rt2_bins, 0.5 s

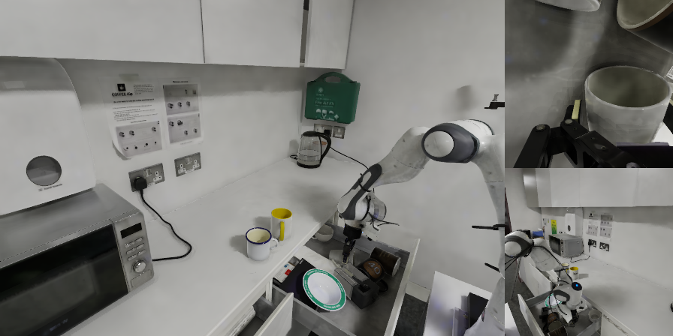R 468 -166 -169, -2 26 -97, -12 96 26, 81. Camera 247 775 612, 59 -72 -36, -78 -63 0

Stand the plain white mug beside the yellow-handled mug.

0 129 128 128 128 128 128 21
